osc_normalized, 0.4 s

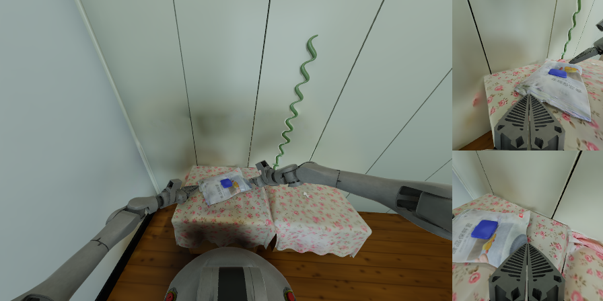R 634 -142 41, 60 35 -72, 51 -86 1, 0. L 589 200 22, 71 -56 -43, -62 -79 0, 0. Base. Camera 41 25 655, 84 -1 -54, 0 -100 1

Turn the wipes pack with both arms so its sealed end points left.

[-0.102, 0.012, -0.039, 0.014, -0.004, -0.002, 1.00, 0.313, 0.018, -0.004, 0.012, 0.007, 0.045, 1.00, 0.000, 0.000, 0.000]
